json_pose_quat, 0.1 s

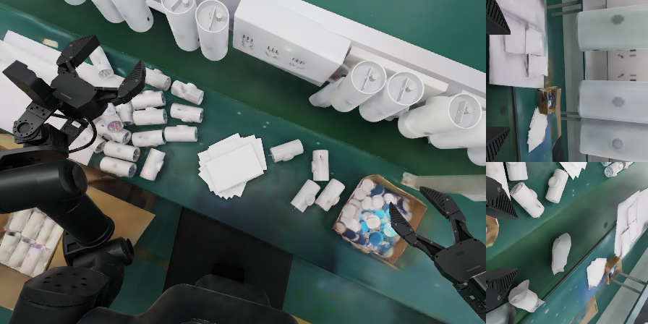R 307 -337 214, 67 43 -61, 68 -68 27, 65. L 485 342 264, 94 -25 -25, -26 -97 -2, 108. Camera 264 29 764, 7 2 -100, 23 -97 0
{"right": {"position": [0.307, -0.337, 0.214], "rotation": [0.049, -0.805, -0.394, -0.441], "gripper": 0.065}, "left": {"position": [0.485, 0.342, 0.264], "rotation": [0.072, 0.783, -0.109, 0.608], "gripper": 0.108}}

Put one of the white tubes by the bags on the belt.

{"right": {"position": [0.311, -0.326, 0.206], "rotation": [0.050, -0.795, -0.416, -0.438]}}
